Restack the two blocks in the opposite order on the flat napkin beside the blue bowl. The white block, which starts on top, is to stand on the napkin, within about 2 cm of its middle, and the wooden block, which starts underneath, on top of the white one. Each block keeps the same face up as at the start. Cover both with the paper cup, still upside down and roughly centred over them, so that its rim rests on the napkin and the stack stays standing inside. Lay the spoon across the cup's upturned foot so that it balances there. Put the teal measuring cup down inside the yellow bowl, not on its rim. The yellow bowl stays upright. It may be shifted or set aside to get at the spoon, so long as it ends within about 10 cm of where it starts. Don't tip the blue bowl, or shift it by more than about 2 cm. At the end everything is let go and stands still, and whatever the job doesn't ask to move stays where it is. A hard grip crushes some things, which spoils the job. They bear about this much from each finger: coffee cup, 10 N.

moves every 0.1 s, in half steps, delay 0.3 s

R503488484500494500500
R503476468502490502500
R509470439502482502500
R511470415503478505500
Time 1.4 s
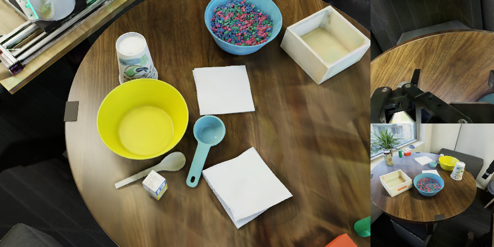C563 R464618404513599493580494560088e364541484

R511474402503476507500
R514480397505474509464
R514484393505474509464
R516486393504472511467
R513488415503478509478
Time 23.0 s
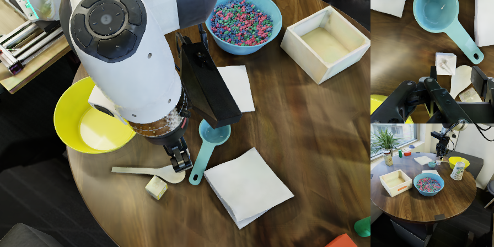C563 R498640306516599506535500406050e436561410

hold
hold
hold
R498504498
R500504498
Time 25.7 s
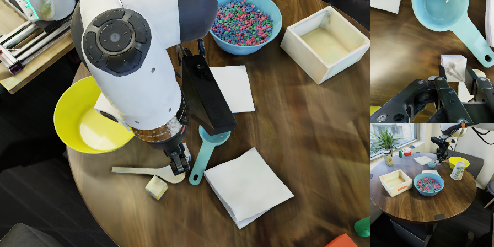C563 R498648307515599505533500406030e437561411

R507424505
R509386516
R524370549
R533368579
R538402596501506504490
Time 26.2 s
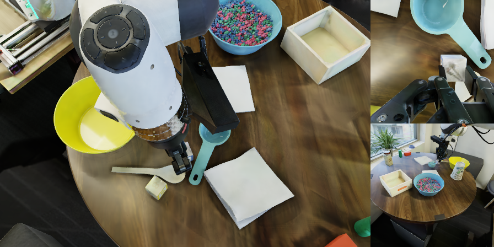C563 R499645306517598505534499406030e437560411

R539438604503506507490
R532470607503506507490
R512488581503506509490
R509498575501506506490
R513502575499508504490
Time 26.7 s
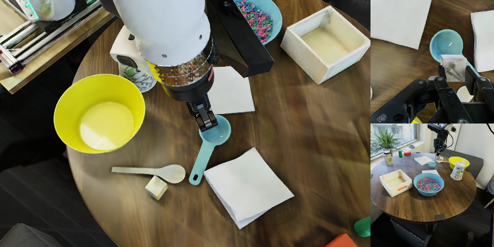C563 R510627318519598505535498406030e435554417

R520502583499508504490
R512498569499508504490
R512510569497508504490
R511522565497508504490
R511532567497508504490
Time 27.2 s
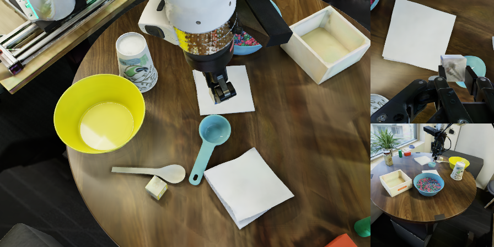C563 R517629332517598507535500406030e435550424

R503524553497506504490
R497526540497506504490
R491524527498506502490
R488524520498506502490
R487520516498506502490
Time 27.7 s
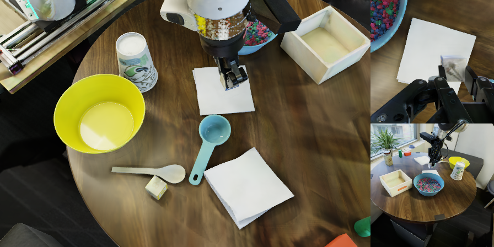C563 R523636342517598507534500406030e435548428

R489514516498506502490
R492508513498506502490
R492506511500506502490
R492506509500506502490
R493508507498506502490
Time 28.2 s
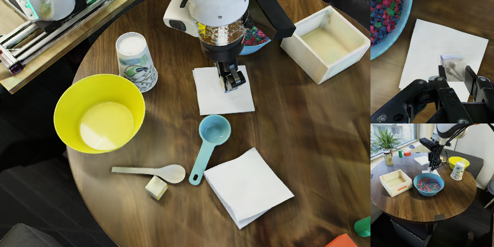C563 R523642345517598506534500406030e436548429

R493508505498506502490
R493504503498506502490
R495500503498506502490
R496496501498506502490
R496494501498506502490
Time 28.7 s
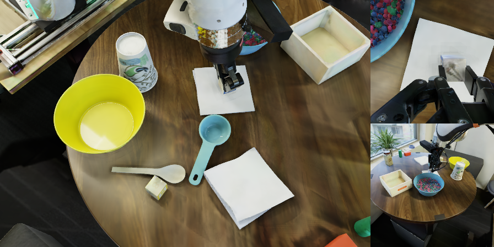C563 R523645346516598506534500406030e436548429

R496492501498506502490
R496492501500506502490
R494494501
R494494501
R492494499
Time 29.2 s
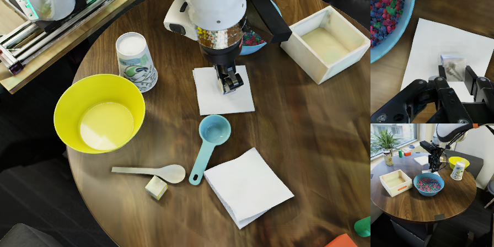C563 R523646346516598506533500406030e436548429

R492494499
R494494501
R495496503
R495498503
R497500504
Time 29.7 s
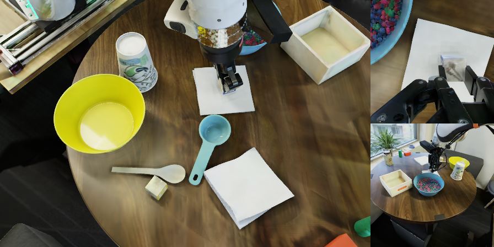C563 R523645346516599505531500405030e436548430

R497502504
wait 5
R496504501
R494512501
R492516501
R494518499
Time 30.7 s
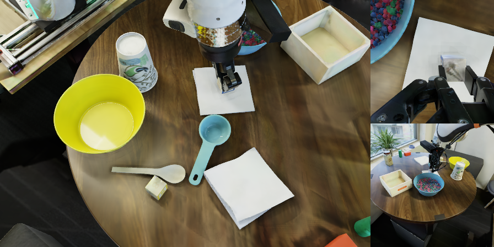C563 R522645346516599505531500405030e436547430

R496514497
R501512496
R503510492
R505510493
R506508491497498495521
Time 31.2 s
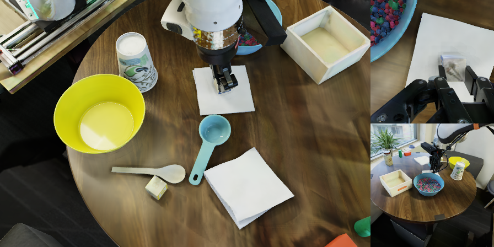C563 R521647347514599507531502405029e436547430

R506510491497498495521
R506510491497498495521
R508508491497498495513
R508486491495498495500
R510466490495498495500
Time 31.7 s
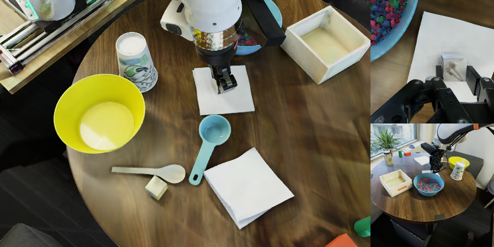C563 R520648347514599507531502405041e436547430

R509462493501498484500
R509464495505498472500
R507472497511498461500
R503482496512500453500
R502486498515500450500
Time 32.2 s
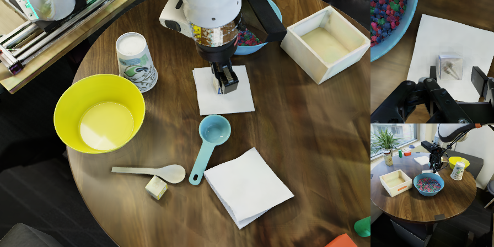C563 R521644347517598506531501405050e434546430

R504486501513500449500
R508486501513500449500
R510486502510500451500
R510492502509500457500
R506498499509500461500
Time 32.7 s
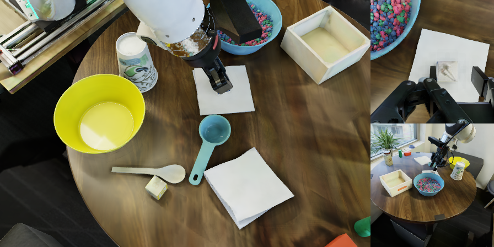C563 R522641347543589515531502405050e428543429

R506502499505500470500
R506504501504500476500
R506502501503498484500
R506498501502498488500
R506496499501498492500
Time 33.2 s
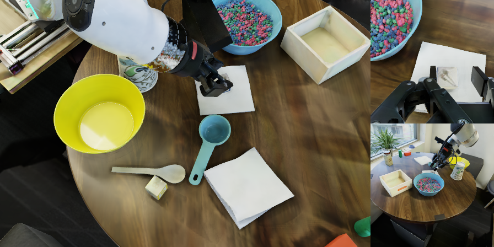C563 R522640347563575520530500405050e425543427

R507496497501500494500
R505496497501500494500
R505496497
R503496496
hold
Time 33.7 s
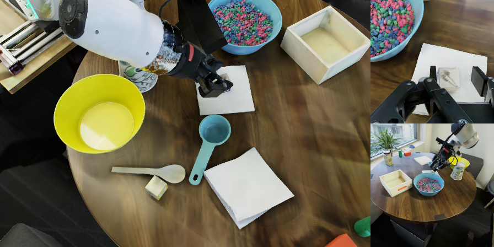C563 R522641347566573521531500405050e424543426

hold
hold
hold
hold
hold
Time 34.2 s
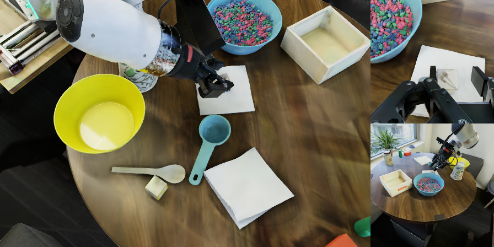C563 R523640347567571521531499405050e424543426

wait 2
R498512502
R493524505500498500500
R493538505
R493548503
R496546499
R498542498
R501532496
R501524494
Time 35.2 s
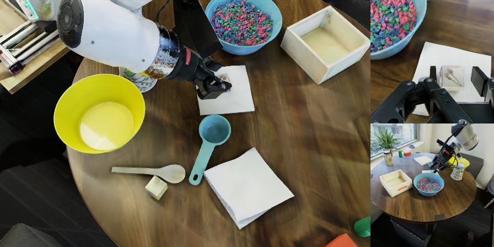C563 R522644348567570522532499405050e424543425

R501516492
R501516494
R501516494498500502460
R501516494498500502460
R501516494498500502460
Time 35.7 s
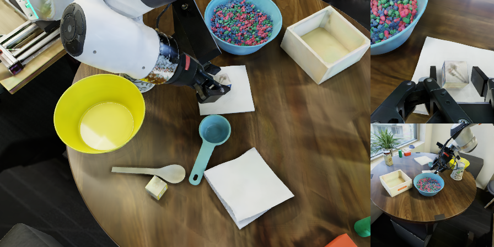C563 R522647348567570523532500405050e425544424

R501516494498500502463
R501516494500500502470
R501516494500500502470
R501496494500500502470
R501474494
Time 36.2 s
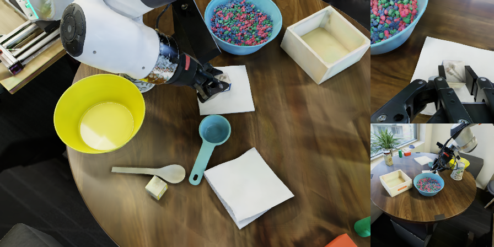C563 R522647348568570523532500405030e425544424

R501448494497496506490
R501422496497490508490
R498422498496476511490
R495432503497466516490
R491450503497458520490
R490468498494456521490
R493480493492454523490
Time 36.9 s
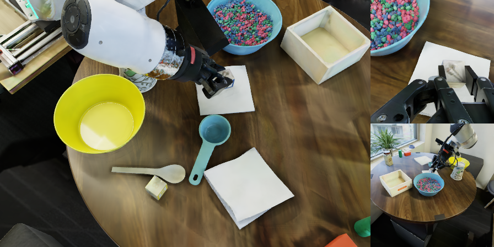C563 R523641348564573526540497408030e425544424

R493486491490452523490
R496488489488450520490
R494486487486450520490
R494484485484450520490
R494482487482450519490
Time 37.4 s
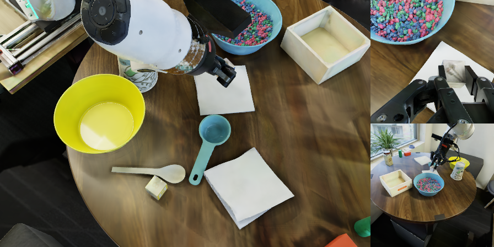C563 R522636350547580538565498424030e428547421

R494480487483450517490
R494480489481450517490
R494480487479450515490
R494480489479450515490
R494478489477450514490
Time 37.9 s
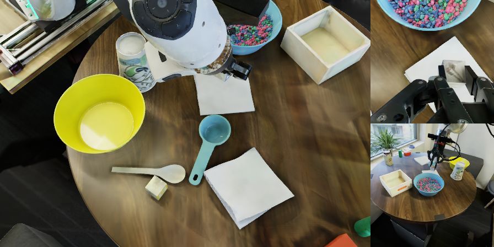C563 R522636349527587542586498449030e434553417

R495476491478450512490
R495476491476450512490
R493476491476450510490
R492476490476450510490
R492474490476450508490
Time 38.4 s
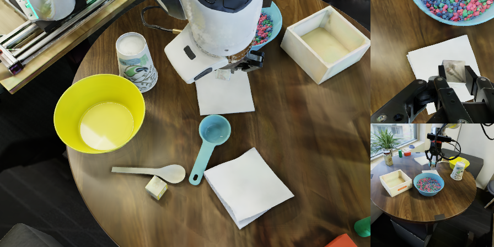C563 R522634349511592537598497479030e438557415

R492474490475450506490
R494474489475450504490
R494478489473452501490
R496480489474452500490
R491482492474452498490
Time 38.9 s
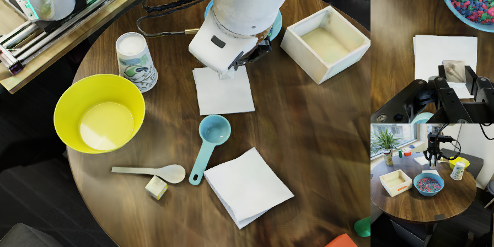C563 R522634348500597526599497512030e440558417

R487484496474452496490
R484484499475452494490
R481484503475452492490
R479482506481466495490
R476478510486480498490
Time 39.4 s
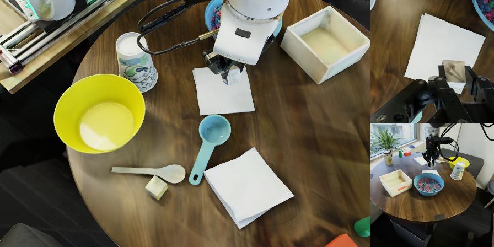C563 R524635346497599513590498543030e440556420

R476476508492492501490
R481476505492496501490
R484478501492498501490
R486480500492500501490
R487480502494500501490
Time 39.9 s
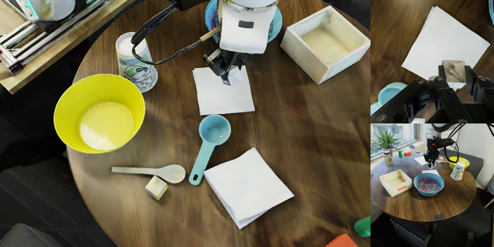C563 R523635346499600506581497558030e437552423

R491484503
R494492501
hold
R499504496
R501506496
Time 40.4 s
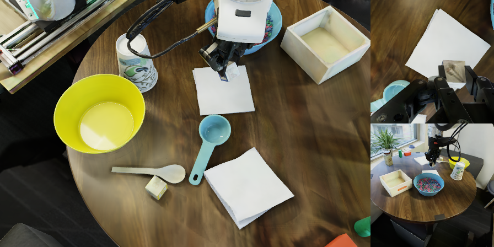C563 R522632347499600503580499560030e435549425

R503504496
R505502497
R505500497
R505500497
R505500497
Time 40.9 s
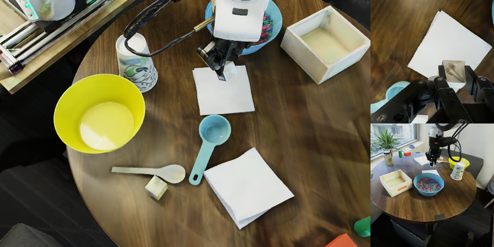C563 R521632347499600503581500559030e435549426

R505500497
R505500497
R505504495494486497490
R505506495491470492490
R503510496488456490490
R497512506488450488490
R490508512488446486490
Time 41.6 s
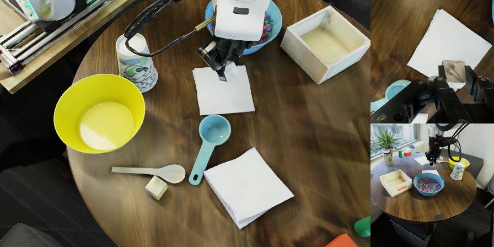C563 R522632346499600501579500561030e434548426

R487504518491446484490
R482500519491444484490
R482500519493444483490
R482502521495444481490
R484502522497446479490
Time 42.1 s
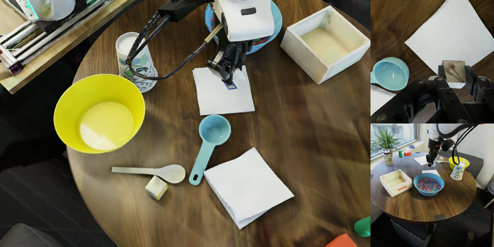C563 R524635343508599493559501581030e432546427

R486502522498446477490
R488502520498446477490
R488502520498446477490
R490502521498444477490
R491500519500444476490
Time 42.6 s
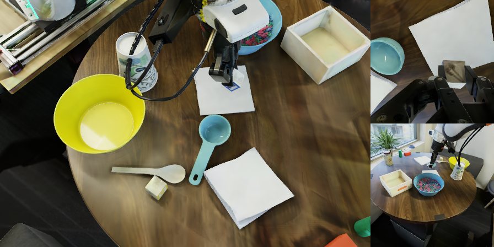C563 R524637343520598493530501595030e427543428

R493500519500446476490
R493498515502446476490
R493498515502446476490
R495500517504446476490
R497502518508444477490
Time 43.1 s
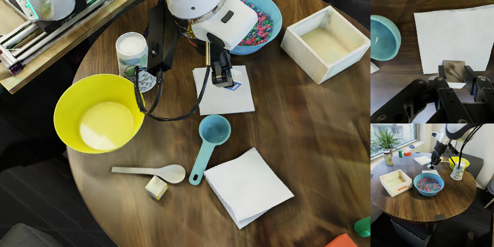C563 R523639344534594501497500600030e424542427

R501504516510444477490
R506502513510444475490
R511500508512444476490
R513500506514444476490
R515498505514444476490
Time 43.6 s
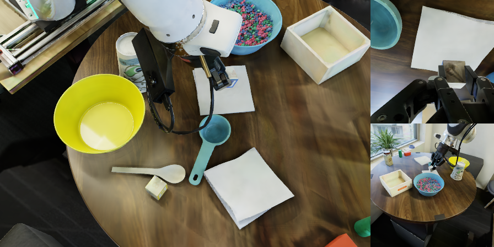C563 R521640346542589515466500594030e422543423

R518496503517444474490
R518496501519446475490
R518494499519446475490
R518494499518448477490
R517494497520450479490
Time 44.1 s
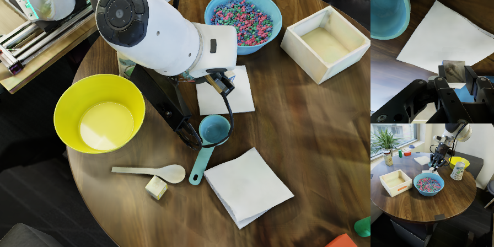C563 R520643347542584535438498578030e424549414

R515494496518452481490
R511496494517454483490
R510498492513466484490
R508502491508478487490
R505502493506484489490
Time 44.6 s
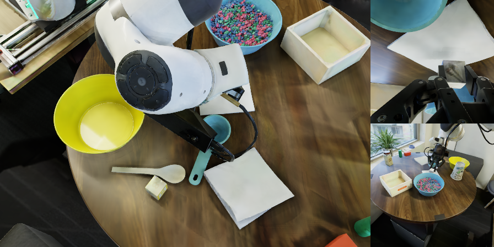C563 R521644348536576555418497557030e427561403

R503498496506488491490
R500490500504490490490
R500486500504492490490
R498482502503492492490
R498480502503492492490
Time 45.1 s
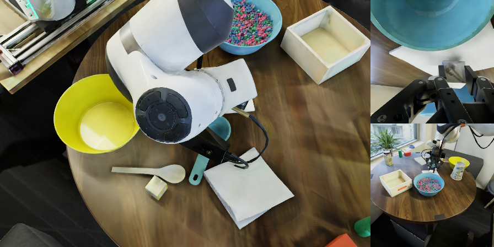C563 R523648347532573561413498549030e430570398

R497480504503492492490
R497482504503492492490
R496486501503494492490
R496492499503496496490
hold
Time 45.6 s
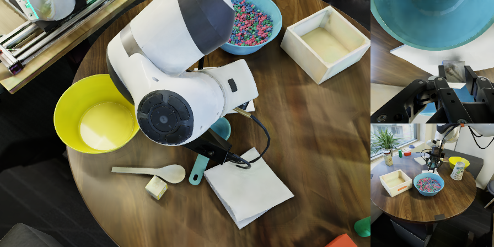C563 R523648347532572562412499547030e430571397

hold
R504502503
hold
hold
hold
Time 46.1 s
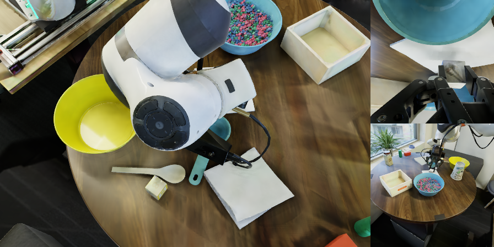C563 R522646347532570563411500545030e430571396

hold
R498506500
R498514498
R498520498
R498522498
R499520496
R501516496
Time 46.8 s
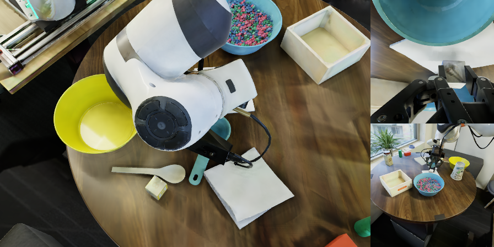C563 R522647347532570564411500545030e430572396

R501514494
R501512494
R501510494496502497522
R501510494496502497522
R501510494496502497522
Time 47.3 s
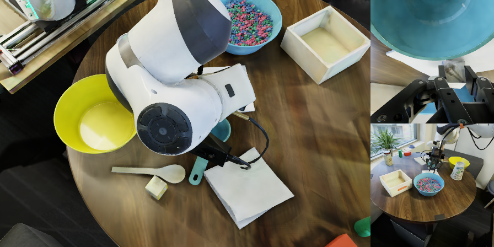C563 R522649347531570564410499545030e430573395

R501510494498502500514
R501488492498504500505
R501466492
R490430478491504503500
R478398464485506507500
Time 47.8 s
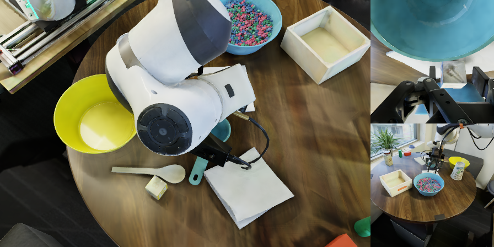C563 R522649347531570564410499544052e430573395

R461400447480506513500
R448416436475508518500
R444440434474508520500
R443466431474510522500
R443484429474510524500
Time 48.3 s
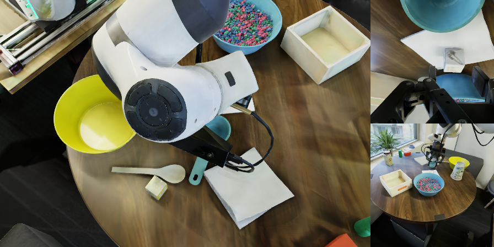C563 R520639340532576557411503546052e429570396

R445492428472510524500
R450496424470510521500
R455494421470510521500
R455494421470512521500
R455494419468512521500
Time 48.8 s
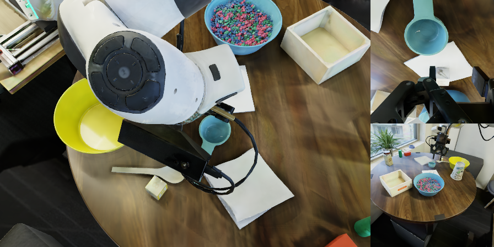C563 R509634325523588541412501548052e428568397

R456496415468512521500
R455496417468512521500
R457502418468512521500
R459508418470512519500
R462512425473512518500
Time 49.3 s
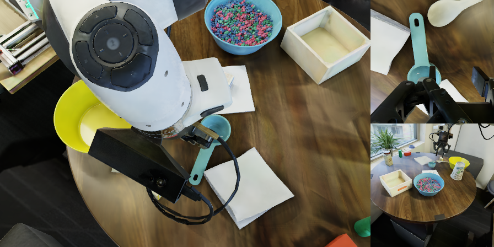C563 R498634310513597522414500551052e428568398

R477512445480510513500
R483518455482510511500
R488522461482510511500
R490524466484508509500
R491524472486508510500
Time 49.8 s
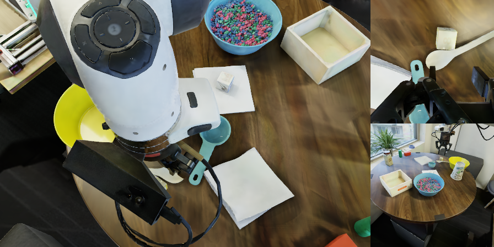C563 R490636297502600505416499554052e429569398

R491522480488508508500
R492520486491508505500
R495520491493508503500
R497518495493508503500
R497520495493508503500
